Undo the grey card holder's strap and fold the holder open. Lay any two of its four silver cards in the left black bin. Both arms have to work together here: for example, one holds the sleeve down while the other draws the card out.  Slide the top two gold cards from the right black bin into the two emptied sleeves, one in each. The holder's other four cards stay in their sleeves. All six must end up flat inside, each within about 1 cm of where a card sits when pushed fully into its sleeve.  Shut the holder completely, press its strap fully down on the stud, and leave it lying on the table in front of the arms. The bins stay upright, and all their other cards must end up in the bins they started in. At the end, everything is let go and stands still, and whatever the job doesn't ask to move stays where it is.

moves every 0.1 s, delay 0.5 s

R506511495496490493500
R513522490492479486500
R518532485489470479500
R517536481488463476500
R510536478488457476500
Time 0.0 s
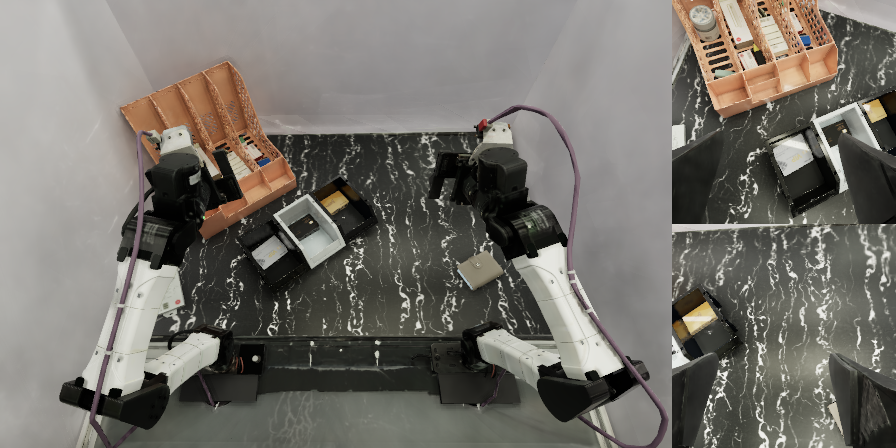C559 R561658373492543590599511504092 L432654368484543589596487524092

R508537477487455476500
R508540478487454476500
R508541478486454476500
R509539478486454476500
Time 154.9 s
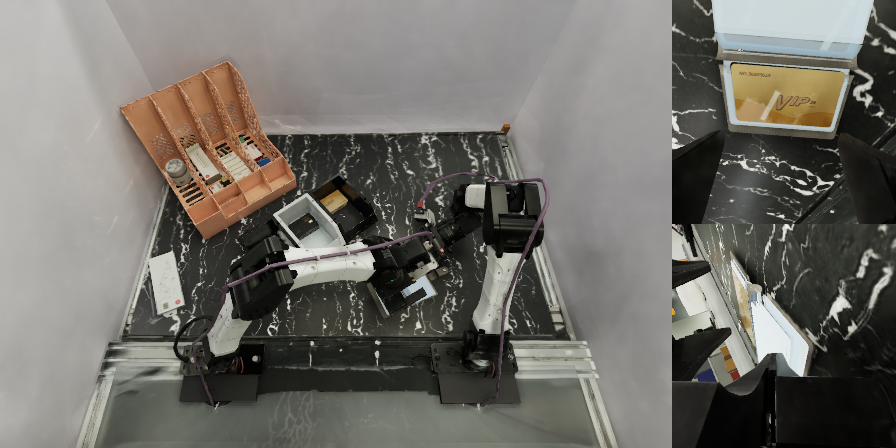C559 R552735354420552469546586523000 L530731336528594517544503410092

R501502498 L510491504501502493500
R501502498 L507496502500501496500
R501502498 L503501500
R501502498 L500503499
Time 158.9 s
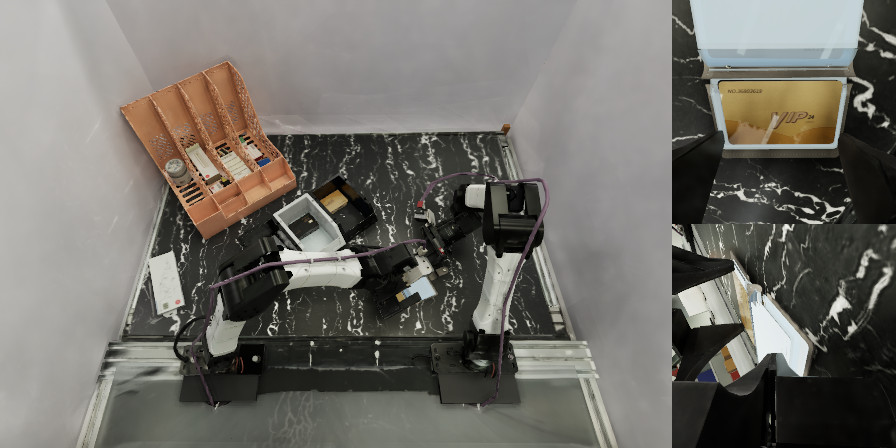C559 R552735354420552469546586523000 L531736336541590517540499408092

R501502498 L499503499500500500494
R501502498 L498504498500500501494
R501502498 L497504498499500502495
R501502498 L497504498499500502494
R501502498 L496504498499500502495
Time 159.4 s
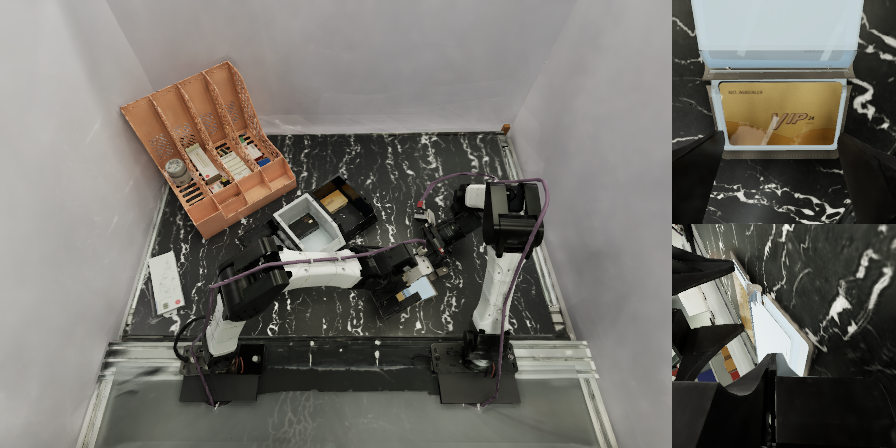C559 R552735354420552469546586523000 L532736336542589518540499408088

R501502498 L496504498499500502495
R501502498 L496504498499500502507
R501502498 L496504498
R502502498 L497503498
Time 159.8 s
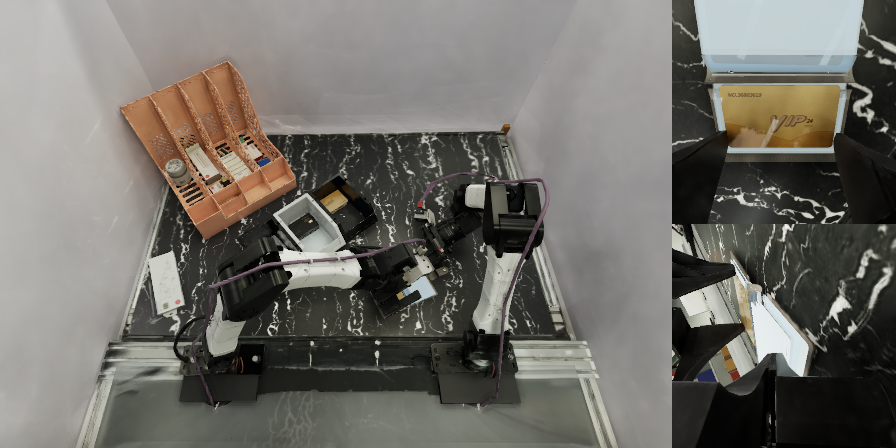C559 R552735354420552469546586523000 L532736336543589518540499409084

R501502498 L497503498
R501502498 L497503498
R501502498 L497503498
R501502498 L497503498
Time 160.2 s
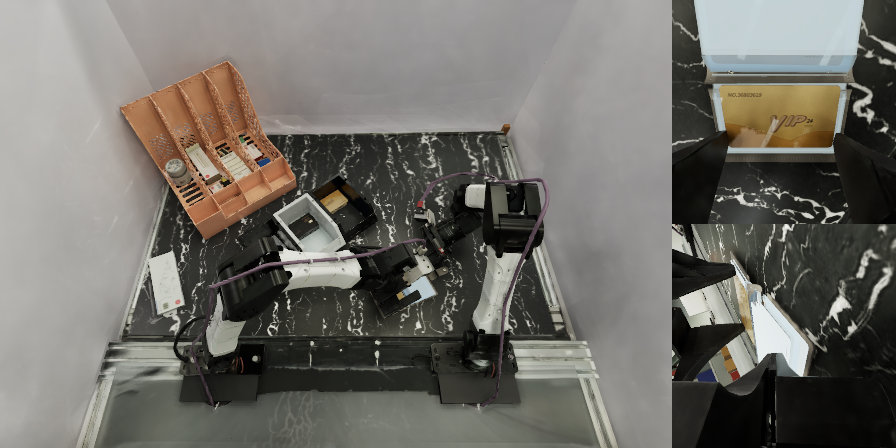C559 R552735354420552469546586523000 L532736336543589518540499409084

R501502498 L497503498
R501502498 L497503499
R502502498 L497503499
R502502498 L497503499
R501502498 L497503498
R501502498 L497503498
R502497499 L497501499499500503500
R504492499 L498499499499500504500
R506490500500499499538 L499497500498500505500
R507488500500499499538 L500495500498500505500
R505490498501499498532 L500494502498500505500
R505499496504498496505 L502492501498500505500
R500493491499501498500 L504491502498500504500
R500496491499501497500 L506490503499501503500
R500497491 L508490504499501502500
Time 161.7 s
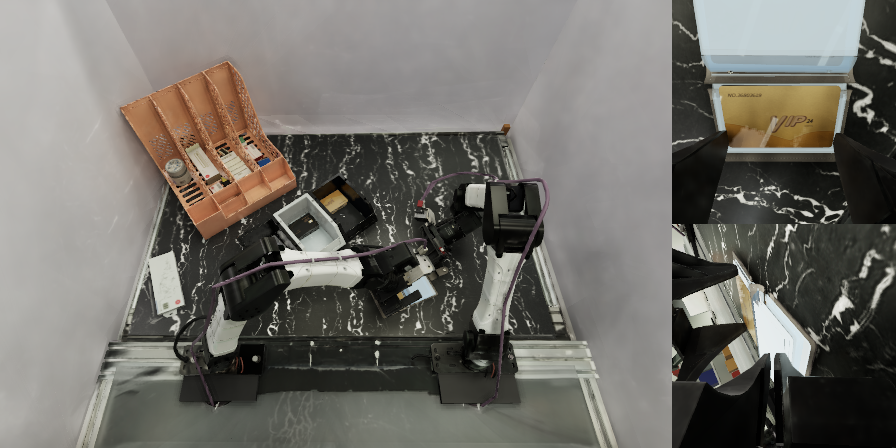C559 R552734355420551469546586523035 L532736336539590517541499409084

R500498491 L510490505499501502500
R501499491 L510489505
R501500491 L510489505
R501501491 L510489505502501496500
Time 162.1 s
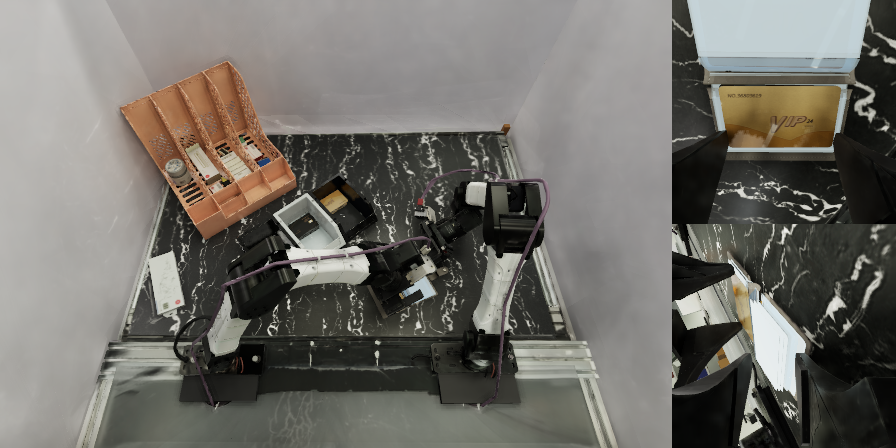C559 R553735355421554470548584526036 L532736336534593515541499409084

R501502491 L510489505502501496500
R501502491 L510489505502501496500
R501502491 L510489505502501496500
R501502491 L510489505502501495500
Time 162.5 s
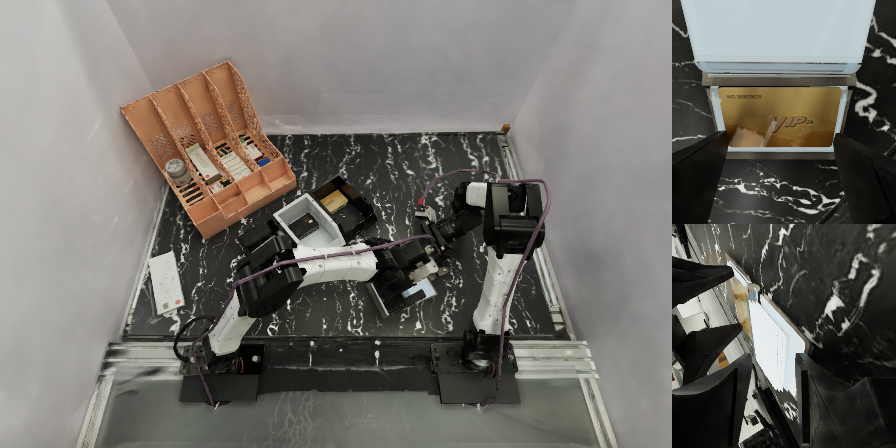C559 R553735355421554471549584525036 L532737336529595513541500409084

R501502491 L509490505502500495500
R501502491 L508491504502500496500
R501502490 L508491504502500496500
R501502491 L507492504502500496500
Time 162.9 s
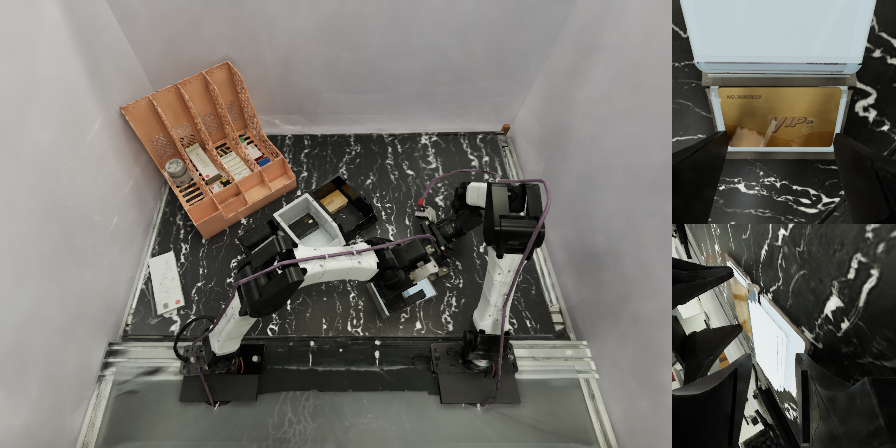C559 R553735355421554471549584525036 L532737336529595512541500409084

R501502490 L505494503502500497500
R501502490 L504495502
R501502491 L502495502
R501502491 L501496501
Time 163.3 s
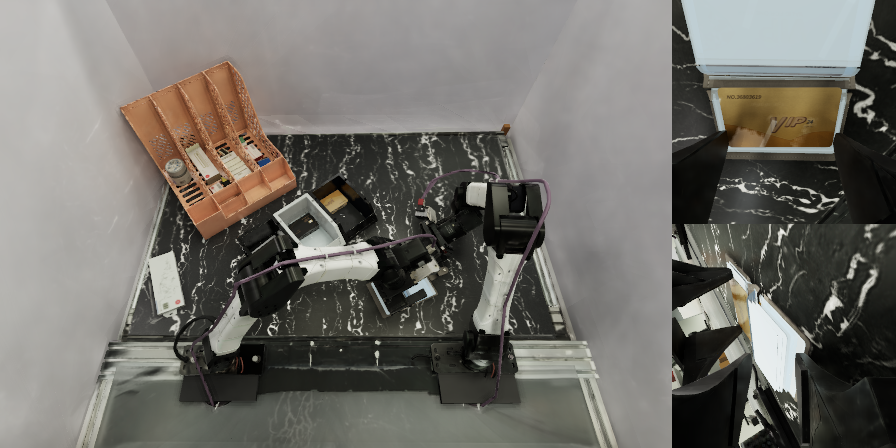C559 R553735356421554471549584524036 L533736336530595513541500409084

R501502491 L501496501
R501502490 L500496501
R501502490 L500496500
R501502491 L500496500
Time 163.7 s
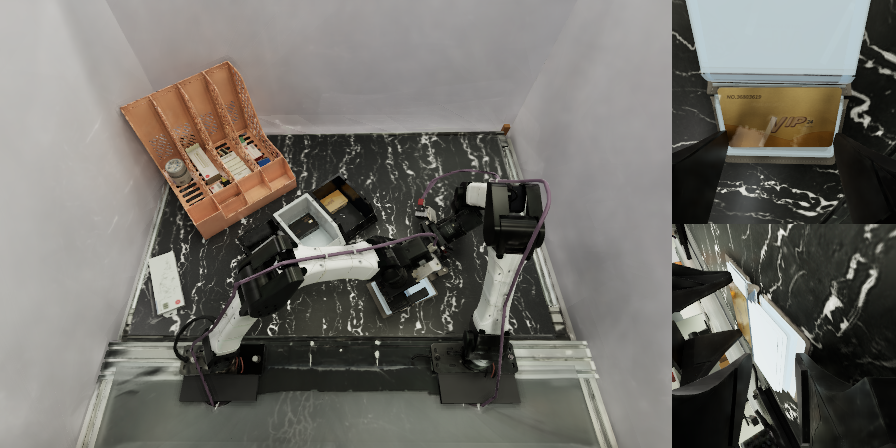C559 R553735356421554471549584524036 L534735337531594514541500409084

R501502490 L500497500
R501502490 L500497500
R501502491 L500497500
R501502490 L500498500
R501502491
R501502490
R501502491
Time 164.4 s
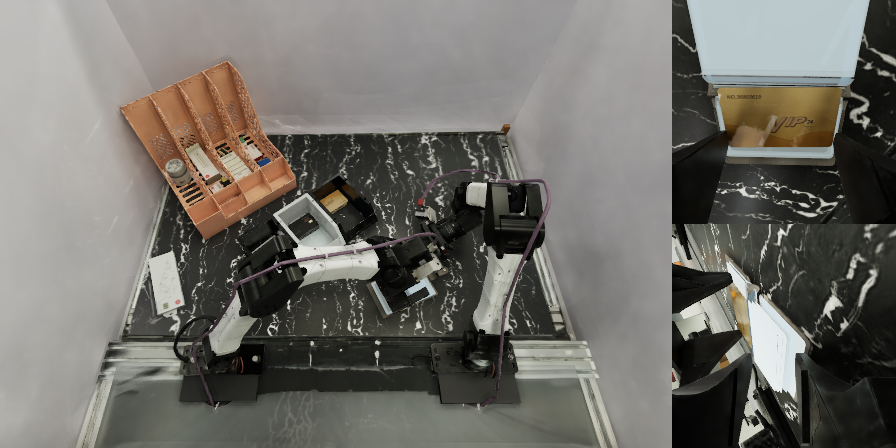C559 R553735356421554471549584524036 L534735337532594514541499409084

R501502491 L500501500499501501500
R501502491 L500501500498501502500
R501502490 L501501501497501503500
R501502490 L500502501497501505500
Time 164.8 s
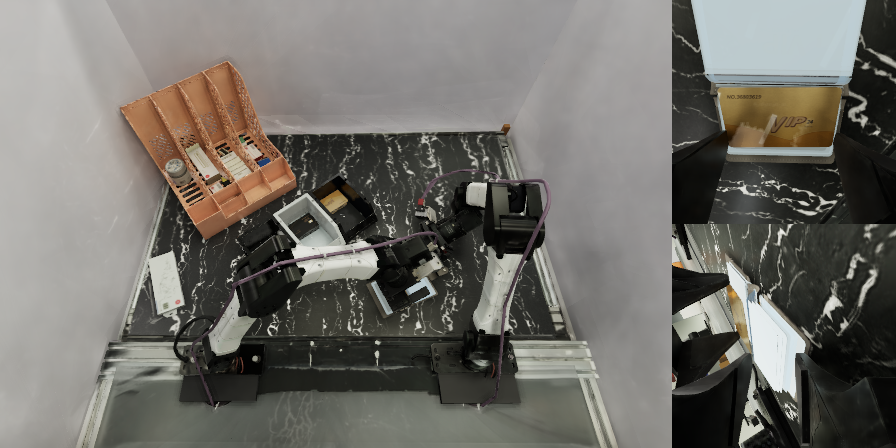C559 R553735356421554471549584524036 L534734337532594514541500409084

R501502490 L497508501496501507500
R501502490 L494516499495501509500
R501502490 L490523498494500509500
R501502491 L489524496494500509500
R501502491 L489521496495500507500
R501502490 L492519496495500506500
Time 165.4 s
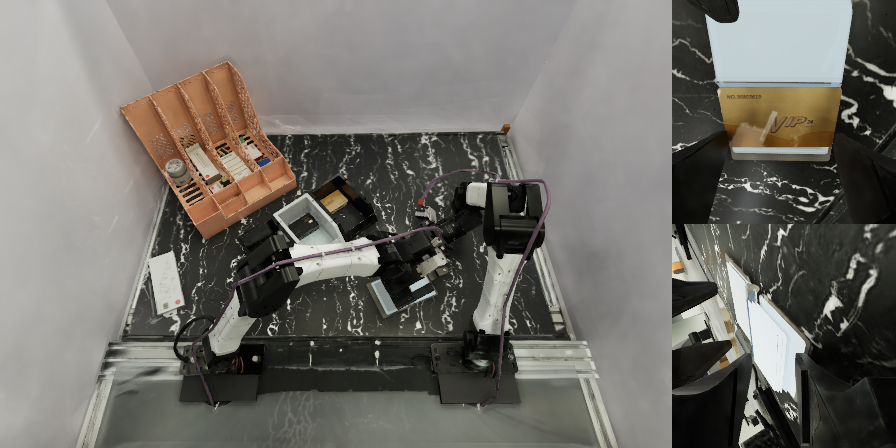C559 R553735356421554471549584524036 L538728338535592515540500408084

R501502490 L494518497496500505500
R501502490 L494517497496500505500
R501502490 L496511498497500503500
R501502490 L498504498
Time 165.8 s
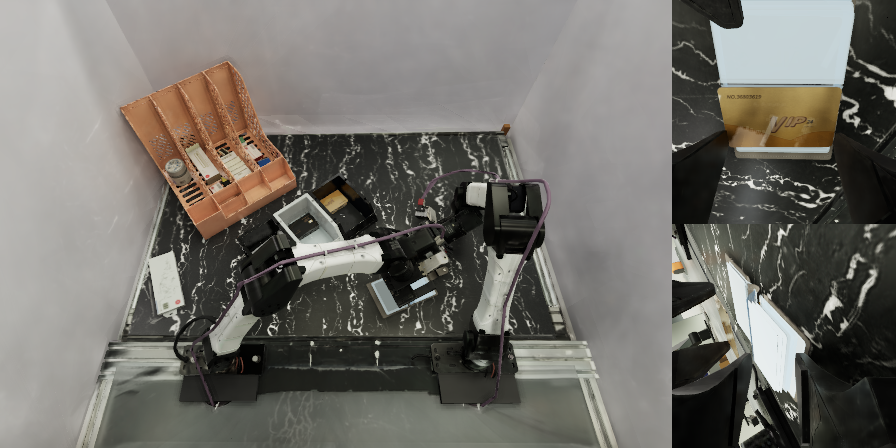C559 R553735356421554471549584524036 L537729339532594514540500408084

R501502490
R501502490
R501502490
R501502491
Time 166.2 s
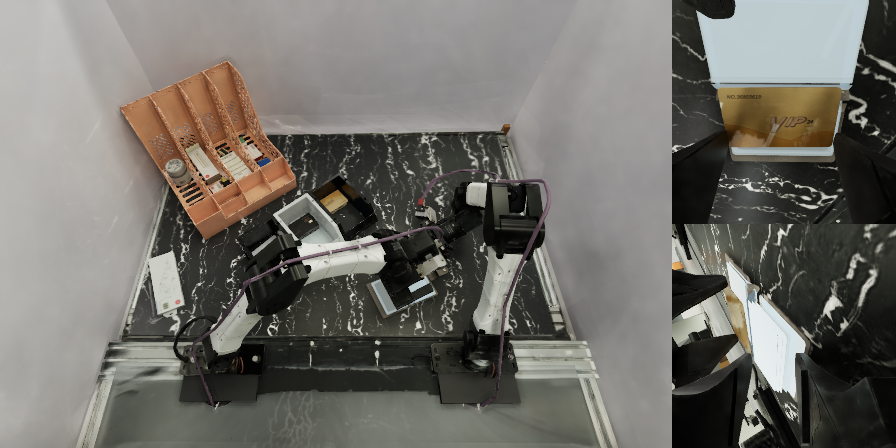C559 R553735356421554471549584524036 L535734338528595511540499408084

R501502490
R501502490
R501502490
R501502490
R501502491 L500502500
R501502490 L500502499
R501502491 L500503499
R501502490 L500503499
R501502490 L500502499
R501502490 L500503499
R501502490 L500503499
R501502490 L500502499
R501502490 L500503499
R501502491 L500503499
R501502491 L500503499
R501502491 L500502499
R501502491 L500502499
R501502490 L500502500
R501502491
R501502491
R501502491
R501502490
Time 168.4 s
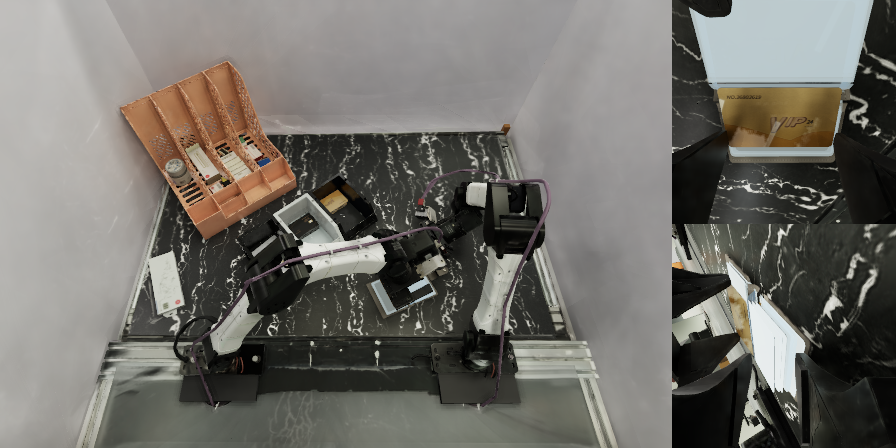C559 R553735356421555471549584524036 L535734338528595510540498408084

R501502490
R501502490
R501502490 L501498501
R501502490 L501497500
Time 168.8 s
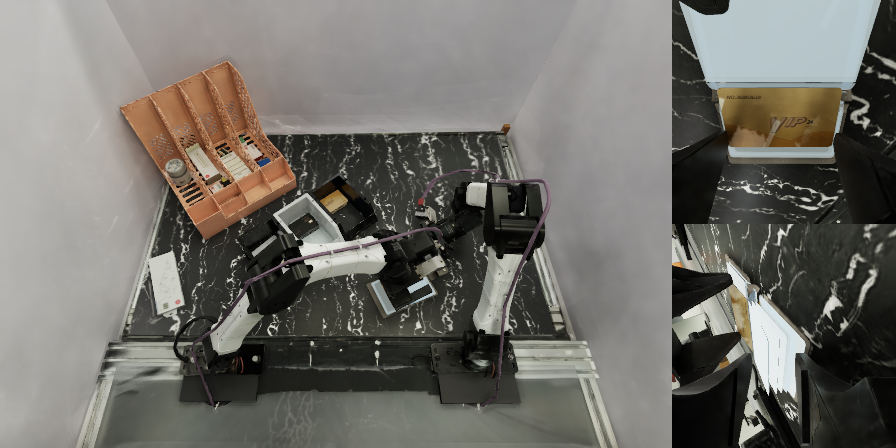C559 R553735356421555471549584524036 L535735338527596510540498408084

R501502490 L501497500
R501502490 L501498500
R501502490 L501498501
R501502490 L501498501
R501502490 L501498501
R501502490 L501498500
R501502490 L501498501
R501502490 L501498501
R501502490 L501498501
R501502490 L501498500
R501502490 L501498500
R501502490 L501498501
R501502490 L501498501
R501502490 L501498501
R501502490 L501498500
R501502490 L501498500
R501502490
R501502490
R501502490
R501502490
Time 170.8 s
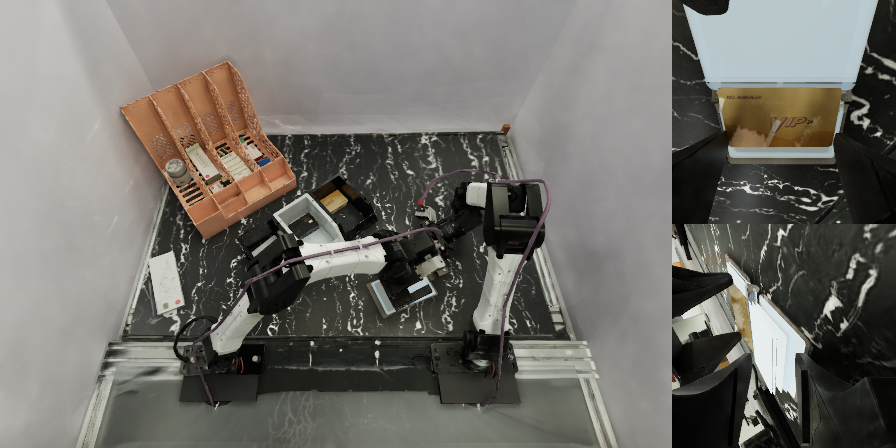C559 R553735356421555471549584524036 L535735338528596510540498408084

R501502490
R501502490
R500502490
R498502489
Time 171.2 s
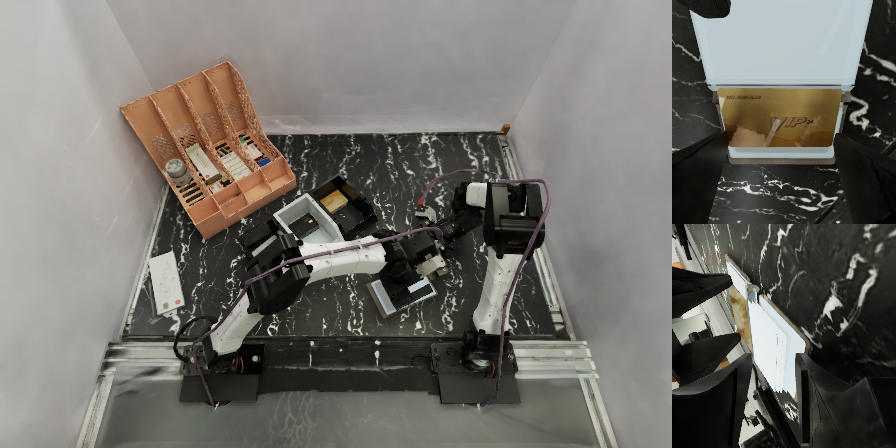C559 R553735356421555471549584524036 L536734338528595510540498408084

R497502489
R495502488
R494502488
R493502487
R491502487
R490503487
R491503486
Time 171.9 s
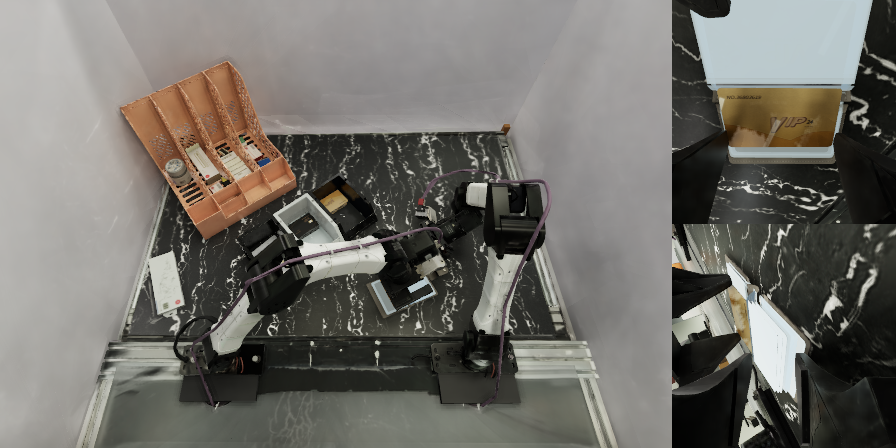C559 R553735356421555471549583524036 L535734338528596510540498408084

R492503487
R496503488 L502500501
R499502489 L504500502
R499502489 L503500502
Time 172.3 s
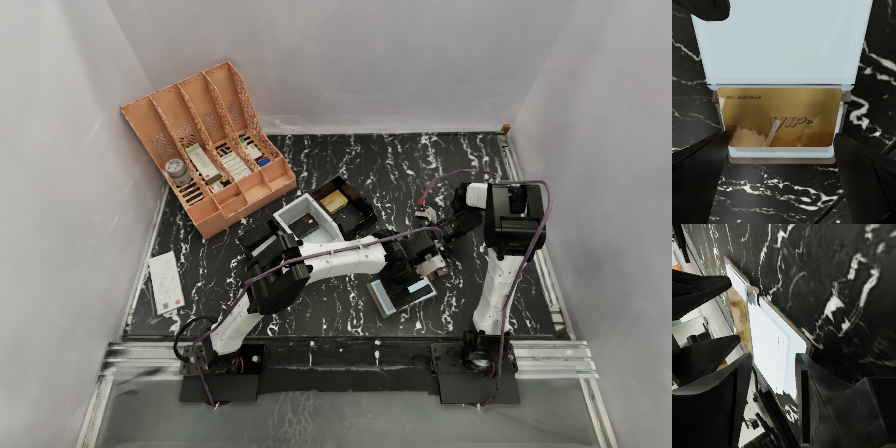C559 R552735355422556472550583525036 L535734338528596510540498408084

R499502489 L505501503
R499502489 L506501503
R499502489 L508501503
R499502489 L509502503
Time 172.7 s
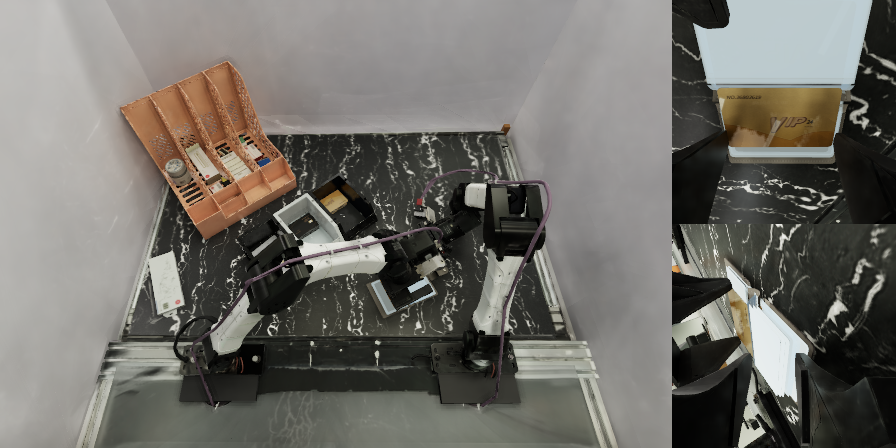C559 R552735355422556472551583525036 L535734338527596510540498408084

R499502489 L508501503
R499502489 L508501504
R499502489 L508501504501500497500
R499502489 L508501504501500497500
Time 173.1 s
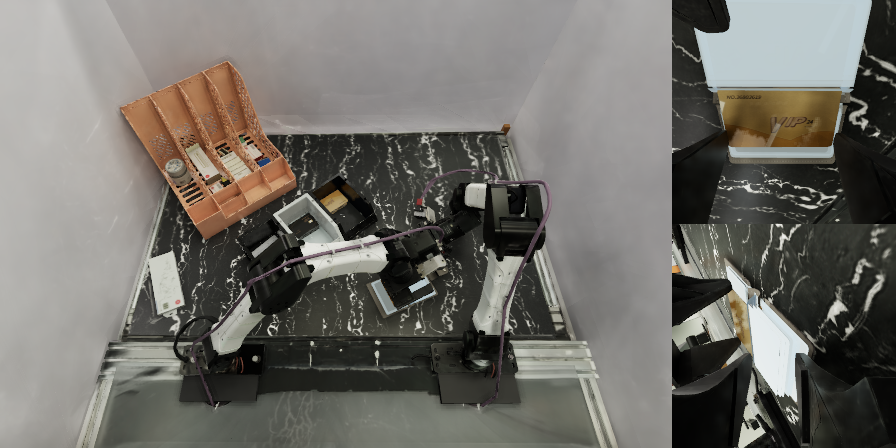C559 R552735355422556472551583525036 L536734338526596509540498408084

R499502489 L508501503501500497500
R499502489 L508501503502500497500
R499502489 L508501503502500497500
R499502489 L508501503501500497500
